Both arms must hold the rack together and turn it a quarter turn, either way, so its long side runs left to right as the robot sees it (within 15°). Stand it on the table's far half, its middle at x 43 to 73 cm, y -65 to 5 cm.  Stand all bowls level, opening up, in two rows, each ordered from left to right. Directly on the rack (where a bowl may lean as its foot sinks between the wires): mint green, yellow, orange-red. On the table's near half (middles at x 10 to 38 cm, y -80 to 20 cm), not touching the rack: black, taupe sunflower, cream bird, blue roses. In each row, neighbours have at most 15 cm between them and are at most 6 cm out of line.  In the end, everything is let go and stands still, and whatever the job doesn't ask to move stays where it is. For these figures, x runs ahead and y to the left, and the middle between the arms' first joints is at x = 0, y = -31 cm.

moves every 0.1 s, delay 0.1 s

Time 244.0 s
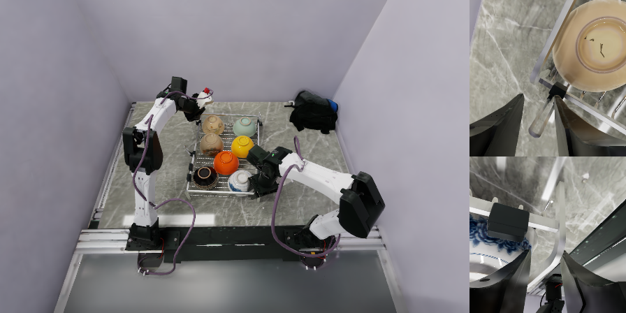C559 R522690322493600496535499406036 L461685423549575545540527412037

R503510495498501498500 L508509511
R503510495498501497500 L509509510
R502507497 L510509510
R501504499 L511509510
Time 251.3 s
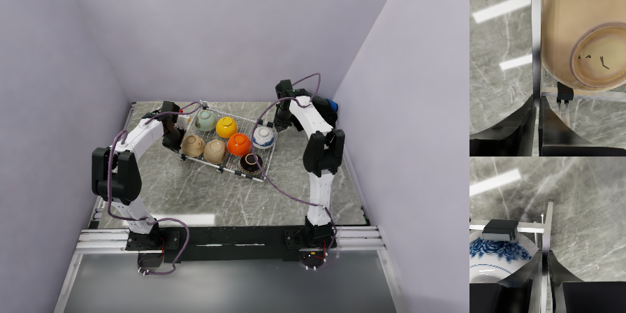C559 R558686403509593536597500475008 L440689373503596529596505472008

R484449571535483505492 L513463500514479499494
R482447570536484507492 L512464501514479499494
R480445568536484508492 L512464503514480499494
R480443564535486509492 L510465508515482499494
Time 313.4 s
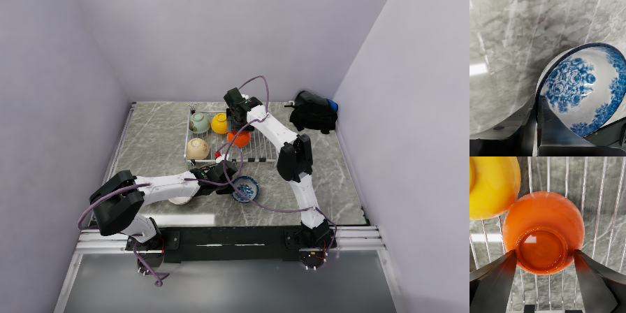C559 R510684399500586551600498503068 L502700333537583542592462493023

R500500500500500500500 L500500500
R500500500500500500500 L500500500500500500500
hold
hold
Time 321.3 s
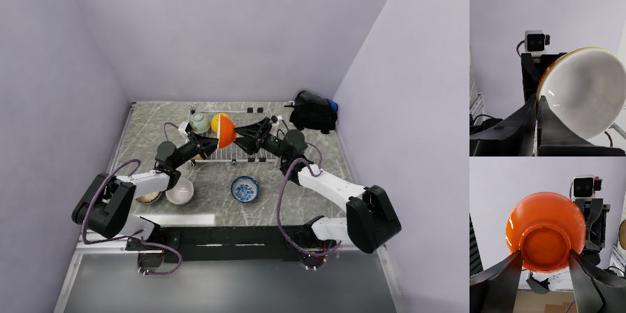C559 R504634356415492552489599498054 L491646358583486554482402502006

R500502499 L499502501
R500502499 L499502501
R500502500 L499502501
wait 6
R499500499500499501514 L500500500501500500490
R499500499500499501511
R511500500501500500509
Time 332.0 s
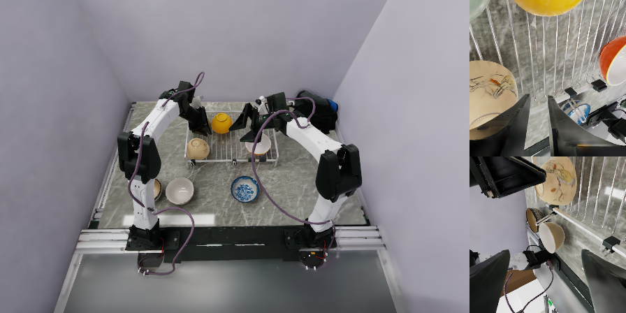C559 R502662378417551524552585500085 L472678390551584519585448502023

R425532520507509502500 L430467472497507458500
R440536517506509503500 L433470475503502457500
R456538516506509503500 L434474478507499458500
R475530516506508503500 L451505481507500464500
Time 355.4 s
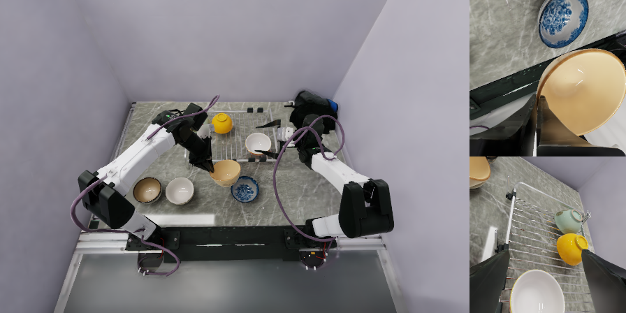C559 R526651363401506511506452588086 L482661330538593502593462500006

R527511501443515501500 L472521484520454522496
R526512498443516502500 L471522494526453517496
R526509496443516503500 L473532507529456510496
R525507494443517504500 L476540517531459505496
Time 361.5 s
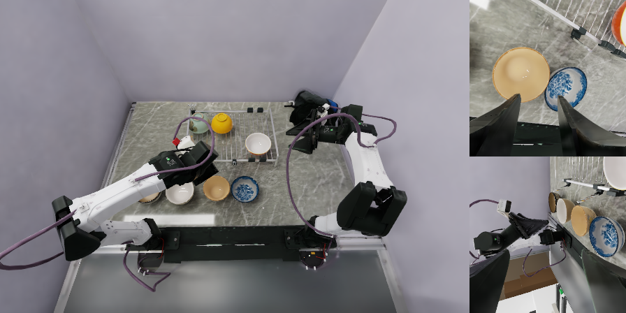C559 R552643357412531537533595499086 L481662339509582557585463538044

L523469566506516513500
L523474570506517512500
L521483573507518512500
L518490577507518513500
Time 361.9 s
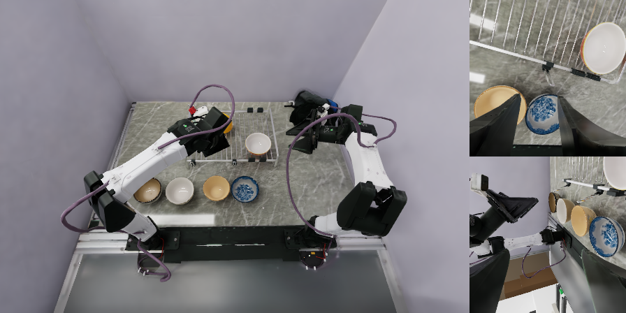C559 R552643357412531537533595499086 L489654362506578562592471527044

L514497579507518513500
L513500583509518512500
L507506584509517512500
L503511584510517512500
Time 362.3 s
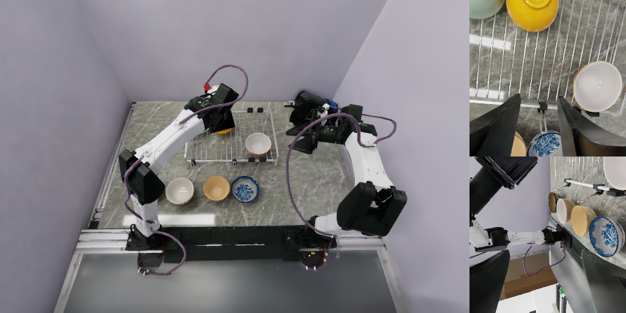C559 R552643357412531537533595499086 L492656387502576565597484515044

L498517583510517512500
L494522581510517512500
L494526567508514510500
L497527553506512508500
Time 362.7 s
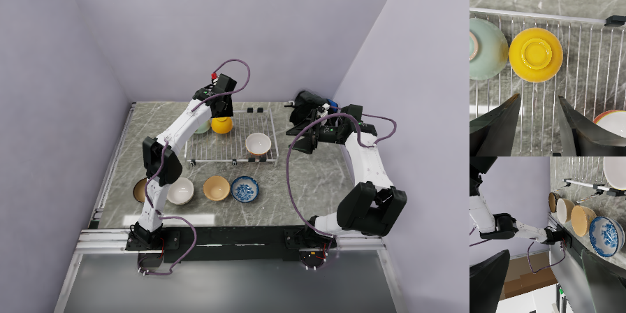C559 R552643357412531537533595499086 L489665409499573569600495506044

L503521532505510504500
L508513520504508500500
L510501512505507498500
L509497509504505497500
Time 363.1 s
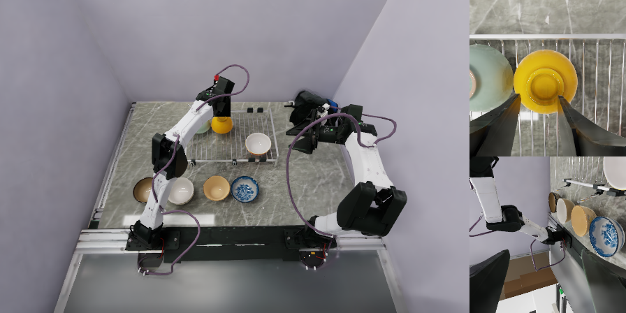C559 R552643357412531537533595499086 L488674418498572570600502501044

L507499506502505498500
L506498505502504498500
L506498505502504498500
L506498505502504497500
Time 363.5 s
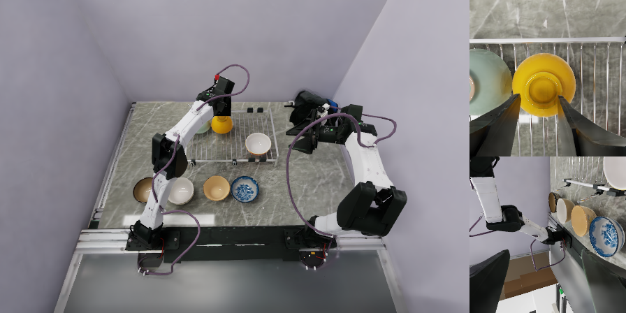C559 R552643357412531537533595499086 L488674418499571570600502500044

L506499504502504498500
L504500503501503498500
L501500501
L499498500
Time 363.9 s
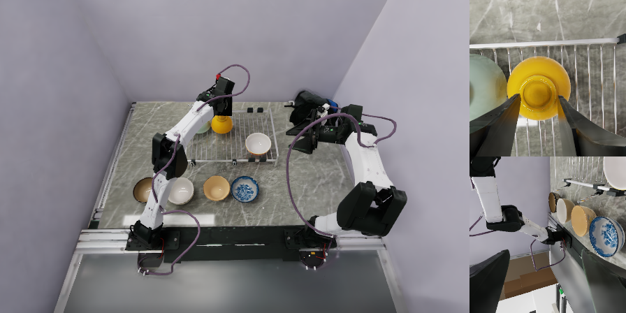C559 R552643357412531537533595499086 L490674419503570571600500496044

L498498500
L498498499
L499495499
L499495499
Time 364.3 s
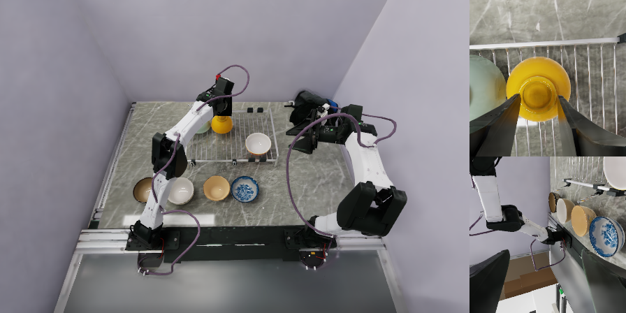C559 R552643357412531537533595499086 L490675420503571571600500496044

L499495499
L499495499
L499495499
L499496499
L499496499
L500496499
L500495499
L500495500
L500495500
L500495500
L500496500
L500496500
L500496500
L500497500
L500497500
L500497501
L500497501
L499500500501499500520
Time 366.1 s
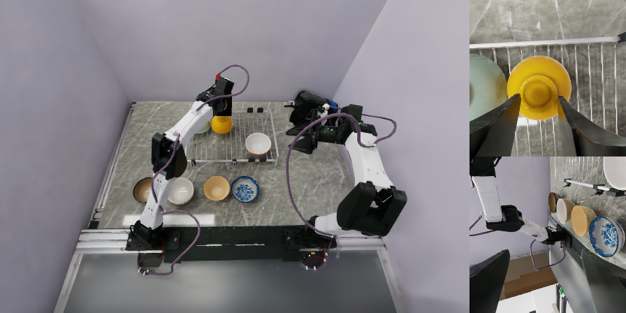C559 R552643357412531537533595499086 L489675419503571571600500496044

L498503500501499500520
L497508500501499500515
L497514499
L497518500
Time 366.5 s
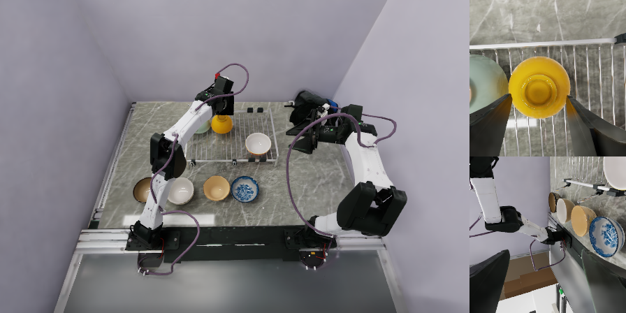C559 R552643357412531537533595499086 L489673419504570572600499496065

L497520502
L498520503
L498519503
L498517503
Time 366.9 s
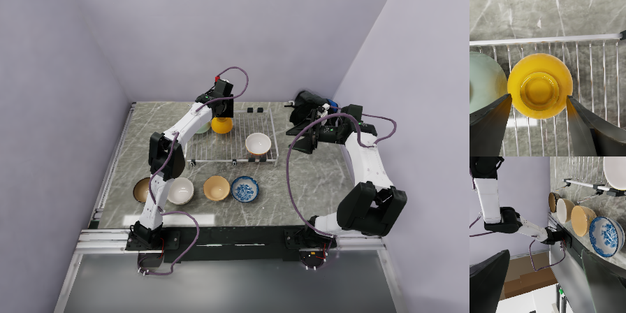C559 R552643357412531537533595499086 L489677418503570571600500496065

L498516503
L498516503
L498518503
L498519503
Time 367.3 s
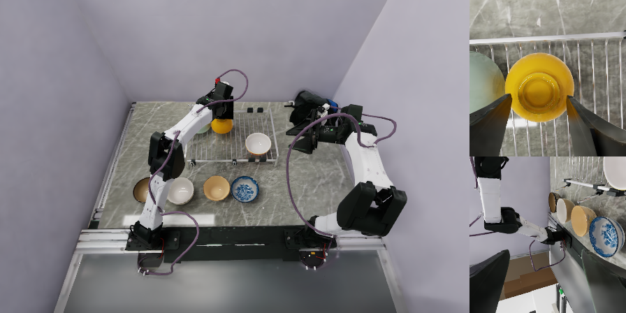C559 R552643357412531537533595499086 L489679418503570571600499496065

L497518502
L497515502
L497512502
L497509502
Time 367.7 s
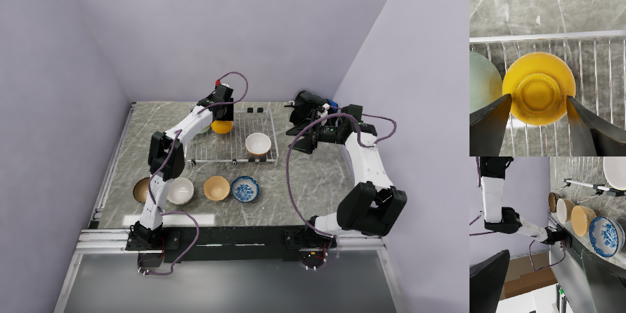C559 R552643357412531537533595499086 L489681419503570571600499496065

L497510502
L497510501
L497509501
L497506501
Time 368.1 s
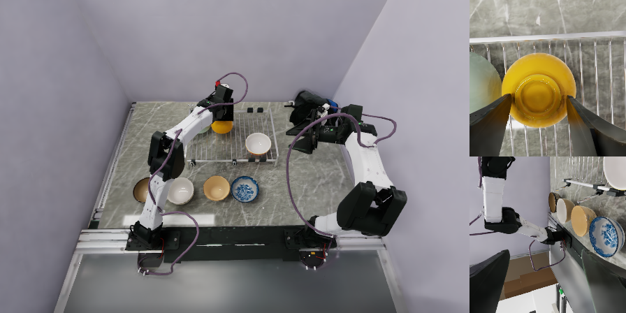C559 R552643357412531537533595499086 L489683419503570572600499496065

L498503501
L499503501
L500502500
L500502499
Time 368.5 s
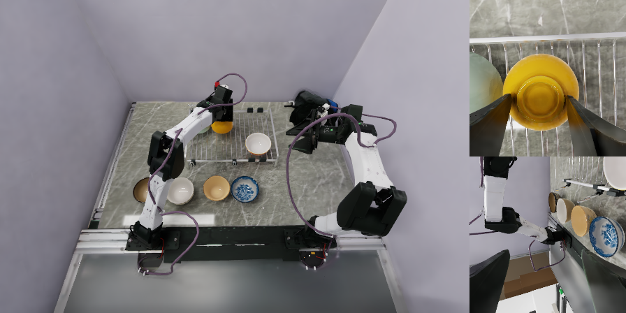C559 R552643357412531537533595499086 L488683419503569572600499497065

L500502499
L500502499
L500502499
L500502499
L500502499
hold
L500502499
hold
L500502499
L500502499
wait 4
R498504507500501500468 L500502499499500500470
R497508514499502499468 L500502499499500500470
R494516526499504500476 L499502499499500501478
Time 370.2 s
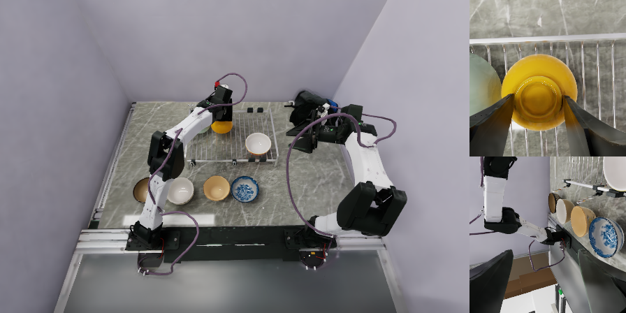C559 R552643358412530537533595500067 L489683419503569572600499497054

R491521535498505500500 L499506499498500501486
R485525543499507500500 L502500500498500501486
R482524550500509501500 L505495500498500501486
R479518551502511503500 L509482500499500501490
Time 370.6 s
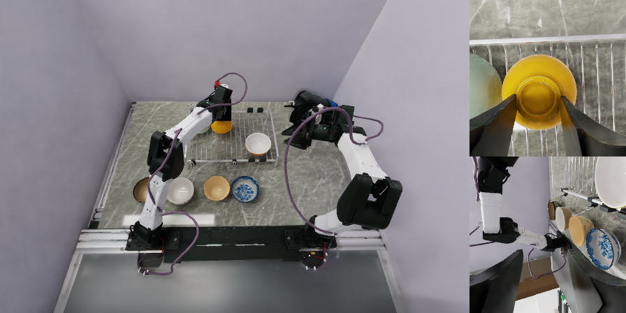C559 R549651367413530539530595496054 L488682419503570572600499497050

R478512551503512505500 L514469502
R476504547504513508500 L515448500504499493490
R474498543506513511500 L516430498508499486490
R471491536506512514500 L517431492508499474490
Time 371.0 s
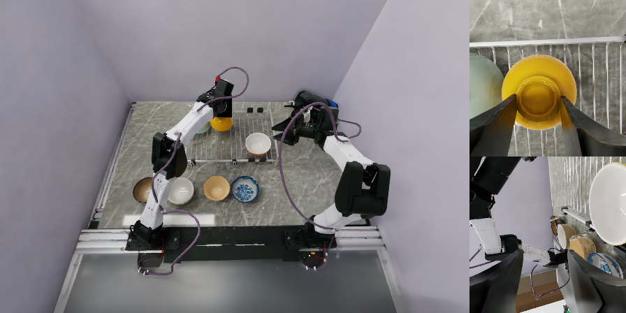C559 R541658378414525545524597492054 L489676420502571570600499498050

R469485532507512517500 L518427489508499463490
R468477524507510520500 L519421488509499453490
R467471518508509523500 L520418491511498448490
R466466512508508524500 L521421497512497445490
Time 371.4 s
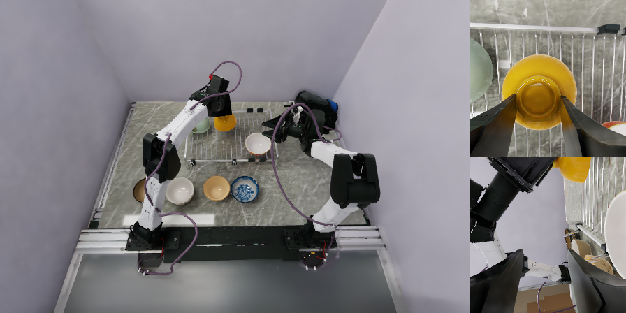C559 R531659383413511549509599492054 L490667412519571568596472503050

R466463509508506525500 L525428498512498444490
R469464512507506520500 L529432496512500443490
R472468516506506515500 L530431494513501443490
R483473516505507510500 L527425491514501442490
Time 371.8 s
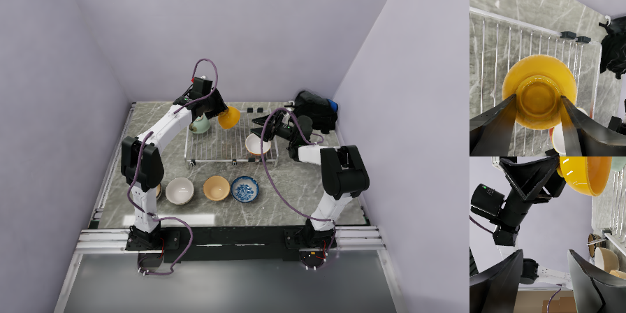C559 R520655384413496549492599493054 L491663408539560570576436512050

R492475516506507507500 L524417490516501441490
R499477514506507505500 L520412485518502441490
R500480512505506504500 L516409481519504441490
R499483511504505503500 L512411477519506446490
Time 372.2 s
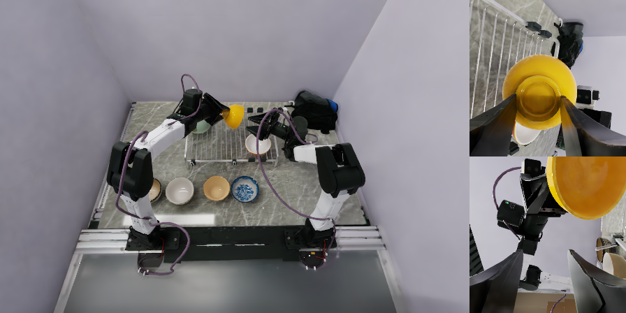C559 R518653385414493550489599494054 L494658403555539573541410517050

R499483511504505503500 L508413475518507451490
R500485509504505503500 L506417476518508459490
R500491506503504502500 L504421476518508465490
R500497502 L504428481518507474490
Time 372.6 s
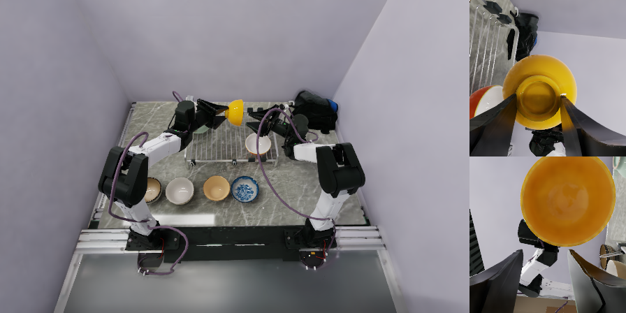C559 R519649388416489554486599498054 L494652398564517575508402515050

L503437486517506481490
L503444490516506487490
L503450491514505490490
L502454491513505492490
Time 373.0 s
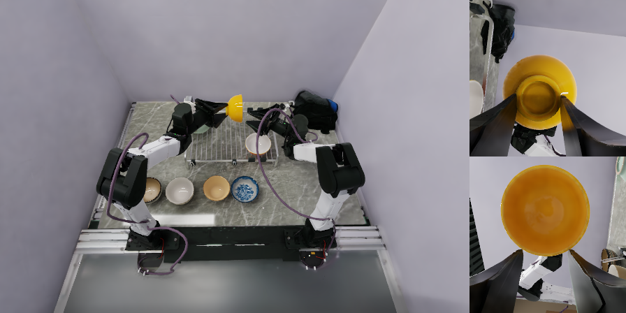C559 R518648388417489555486599499054 L495647397566509574499401512050

L502456491513504492490
L502458492513504493490
L501463494512503494490
L501474497509502496490
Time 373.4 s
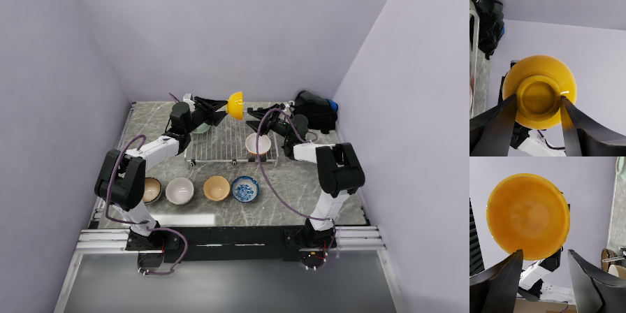C559 R518648388417489554486599499054 L495640395569501572494400506050

L501485501506500498490
L500492503503499499490
L500496503
L500498503
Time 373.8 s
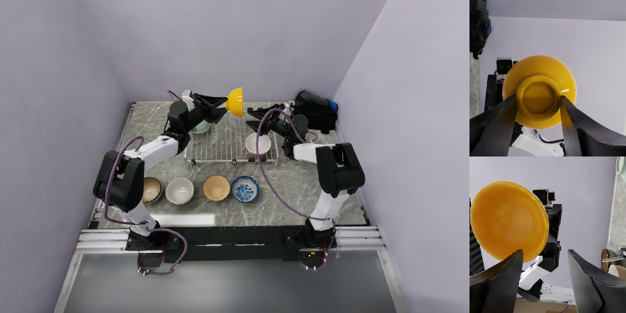C559 R518648388417489554486599499054 L495635394570495571492400501050

L500502503
L500503503
L500504502
L500505502
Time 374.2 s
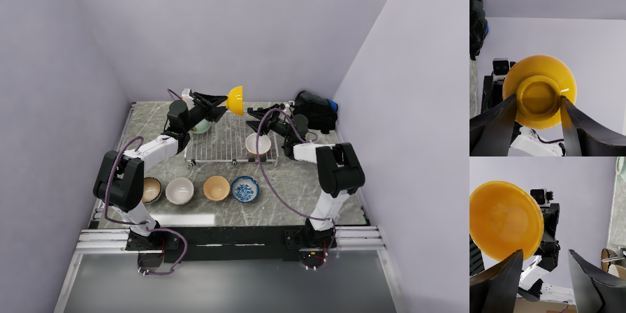C559 R518648388417489554486599499054 L495634394570494571492400500050

L500505502
L500505502
L500505502
L500505502
L500505502
L500505501
L501505501
L501505501
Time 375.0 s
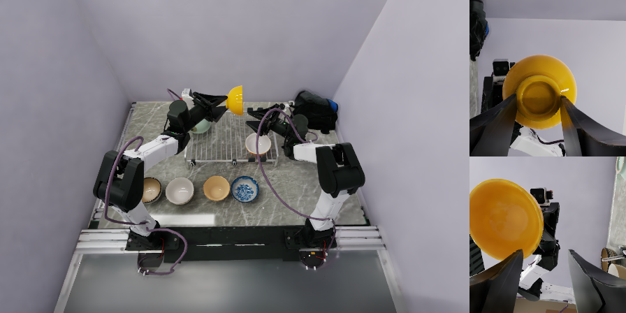C559 R518649388417489554486599499054 L495635394569495572492400501050

L501504501
L501503500
L501503500
R487495508499501503494 L501503500
R473490516499501506494 L501502500
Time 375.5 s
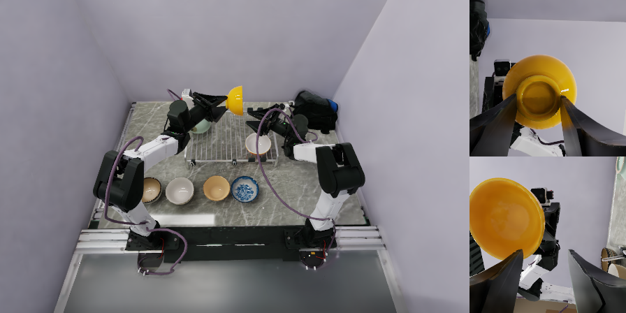C559 R518649388416489554486599499053 L495635394569495572492400501050

R466488522500502505489 L500502501
R466484528501503505489
R480483524502504503489
R490486521501505502489
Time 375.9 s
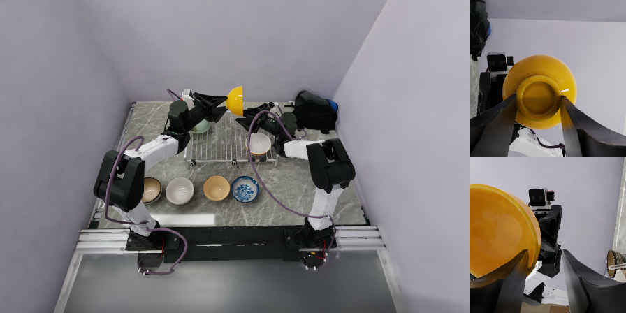C559 R506647392415486551482598498038 L495636395569496572492400502050

R499492515500505501489
R502495512499504501489
R503496510500504501489
R503496509500503501489
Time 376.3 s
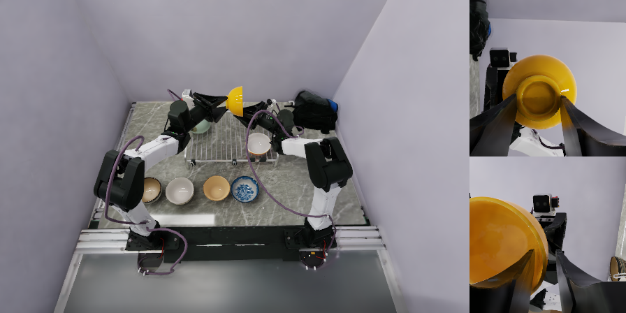C559 R505646393416486553482598498023 L495636395569496572492400502050

R503495509500503501489
R503495509500503501490
R502496508501503501491 L500498499
R502496507501502500493 L500497499
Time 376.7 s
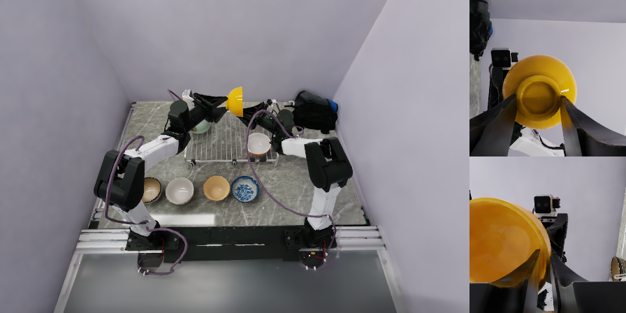C559 R506646394416486553482598497013 L495636395569497572493400502050

R502495507501502500495 L500497499
R502494507502502500495 L500497499
R502495506503503500504 L500497499
R503496505503503500500 L501498499
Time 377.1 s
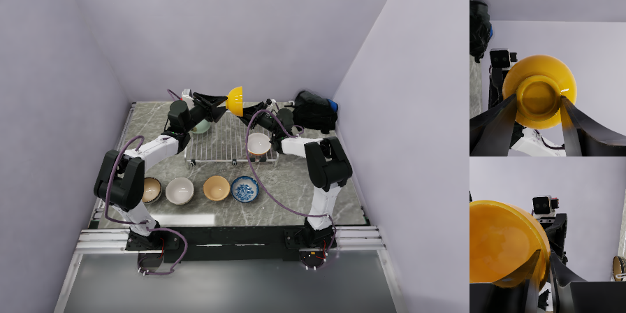C559 R505646394416486553481598496012 L495636395569496572493400500050

R503497504503503500500 L501500499
R503497504503503500500
R503497504503503500490 L500500499499501499521
R503498503502503500490 L500500499499501499521
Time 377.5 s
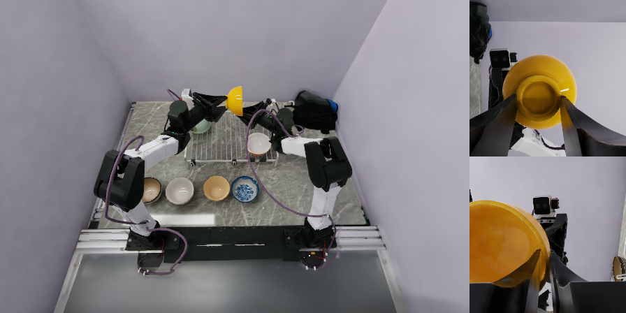C559 R505646395417486553482598496009 L495635395569495573493400500051

R502497502502502500491 L489501500499500500519
R501494497501499501494 L479507500500500504500
R500493494500497502494 L470514515500496511500
R500493494500497502494 L465519528500493518500
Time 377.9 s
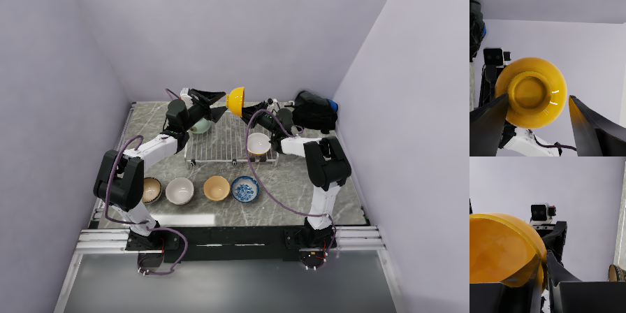C559 R506647397419487557483598499006 L491634397568493573490401501070

R499493494500496502494 L472528544498489531500
R499494494500496501494 L482538557496488541500
R499494494500497501494 L486558559491488550500
R499494495501497501494 L482579555486487555500
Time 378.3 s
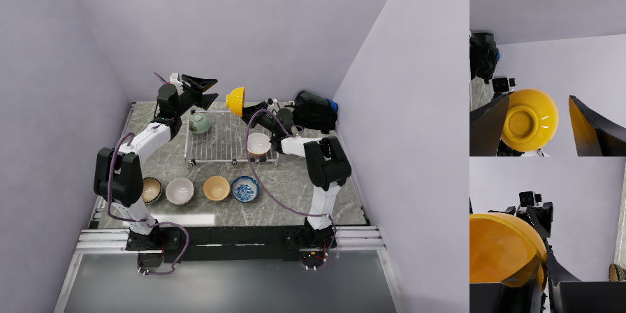C559 R506647396418487556483598498006 L485627411561501579511401493070

R503495499499499500494 L476591541482489559500
R506496502497500499494 L471590529481492561500
R500500512494504495494 L467585515480496562500
R493502521490508491494 L463581504479500562500
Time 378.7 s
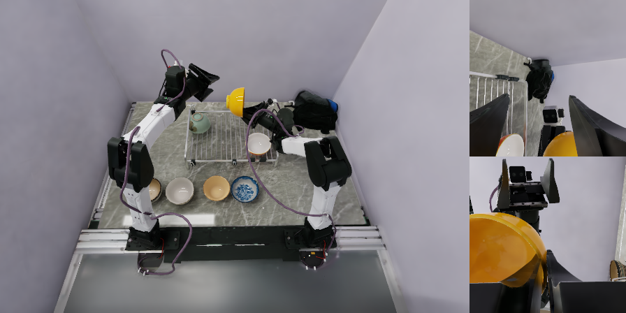C559 R507648397418488555483598496006 L480640426544531584553415503070

R483506526488511485494 L461581491477504561500
R477512527487514480494 L460580482475508561500
R475521520485515475494 L459579472472511560500
R475529513484514471494 L457575467471514559500
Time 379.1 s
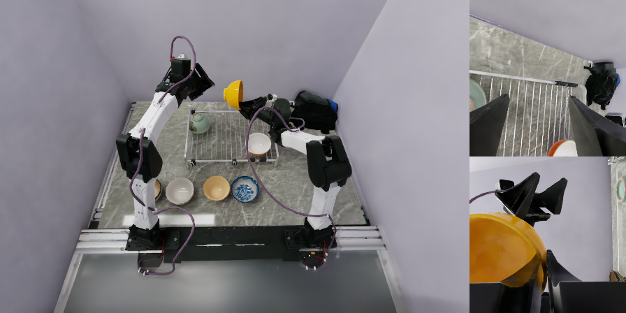C559 R503647406423503564493599487006 L472650428524556580585448510070

R481534504484513466494 L460575464471514552500
R487535498485513463494 L463575464471514546500
R494535487486510460494 L472569470475511534500
R499534478487508458494 L480560477480509525500
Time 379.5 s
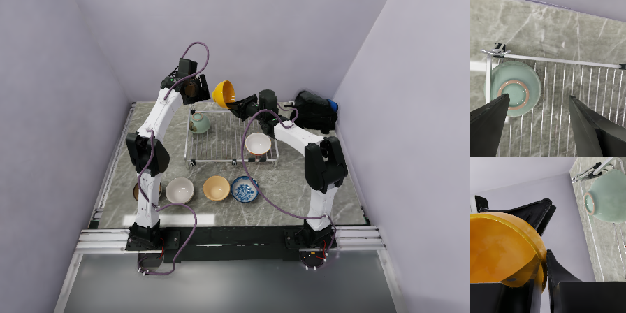C559 R496654408436532570517595472006 L464664423506574567598484508070

R506532467488505455494 L487544481485507517500
R513529460488502453494 L490532484489506513500
R522524452489499452494 L492530484489505512500
R528524446489497450494 L494528484490505510500
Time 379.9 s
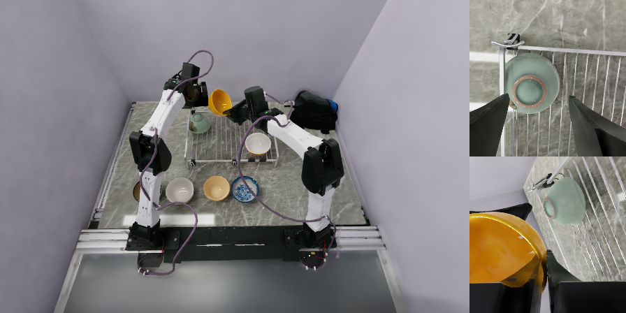C559 R496659401456559568548579462006 L462669422503577564599491507070

R536524440488494449494 L494527485490505510500
R542520438489493449494 L494527485490505509500
R546517442490491452494 L495521487492504508500
R548517446491491455494 L496516490493503506500
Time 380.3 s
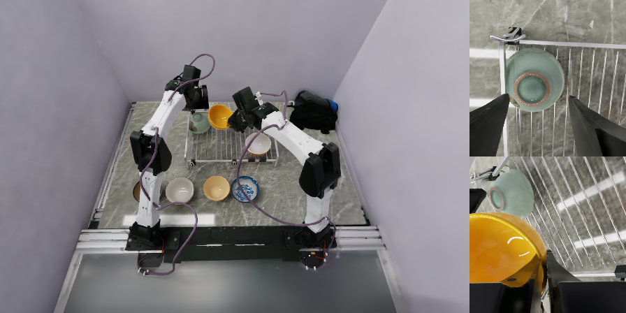C559 R501664389477577560574554459006 L461672421501580561600495505070

R540529458493493466494 L497510493495501504500
R531540470496495475494 L498505497498500502500
R523545479497496483494 L499502500
R517546485498497487494 L500498502
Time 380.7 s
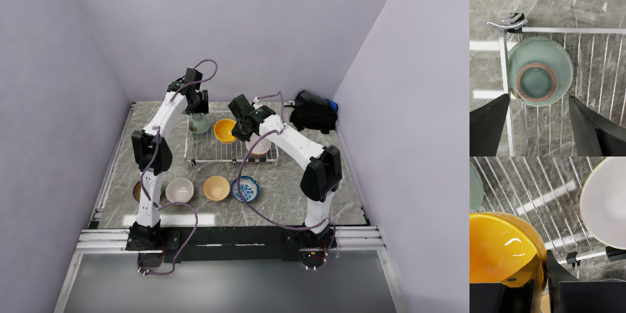C559 R510674378496584553587529461006 L460676418498583556600500503070

R509534492500497492494 L501498502
R505524495502497494494 L501498502
R504514495502497494494 L501498502
R505509494501497494494 L501498502
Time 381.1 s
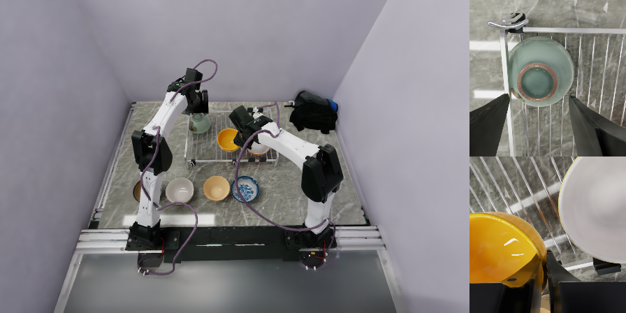C559 R511682378497585553588527461006 L460676418498583556600501503070

R506506493500498494494 L501498502
R507507491499498493494 L501497502
R508507490499498492494 L501497502
R509508489499498492494 L501497501
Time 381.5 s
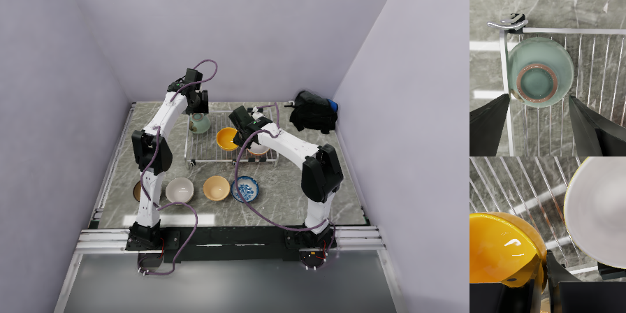C559 R510681378497584555588528462006 L460676418498583556600500503070

R508507490498498493494 L500497501
R507505491498498495494 L500498500
R505501495499499497494
R504499497
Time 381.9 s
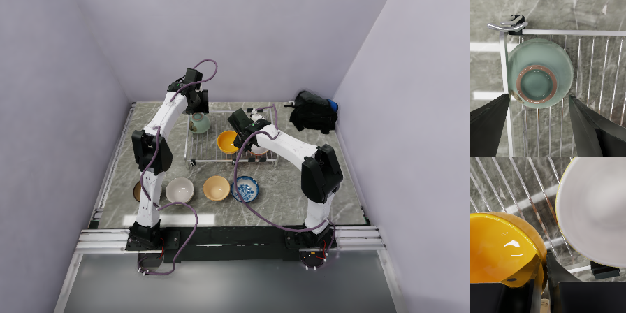C559 R511683377500584554590523464006 L460676419498582557600500503070

R503499497 L500498499
R501500498 L500497500
R500501498 L500498500
L500497500
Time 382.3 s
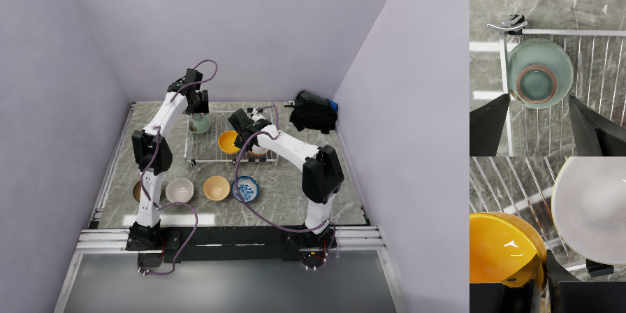C559 R512683376501584554590522464006 L460676419498582557600500503070

L500497500
L500497500
L500497500
L500497500
L500497500
L500497500
L500497500
L500497500
L500497500
L500497500
L500498500
R502502501499501500494 L499499501
R505504501497501500494 L498501503
R507505501496501500494 L497502504
R508507501495501499494 L496504506
R510508502494502500494 L496505507
